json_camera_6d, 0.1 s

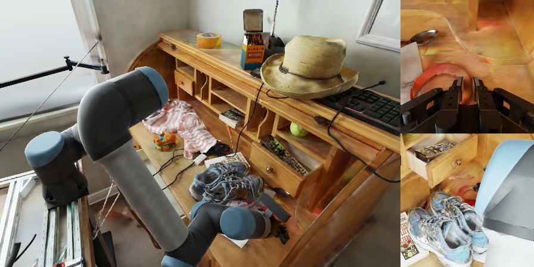R 266 309 760, 63 31 71, 54 49 -69, 15. Camera 856, 0 -81 -58
{"arm": {"position": [0.266, 0.309, 0.760], "rotation": [0.564, -0.814, -0.141, 0.536, 0.490, -0.687], "gripper": 0.015}}

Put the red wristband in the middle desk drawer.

{"arm": {"position": [0.263, 0.308, 0.756], "rotation": [0.564, -0.813, -0.141, 0.536, 0.491, -0.687], "gripper": 0.000}}
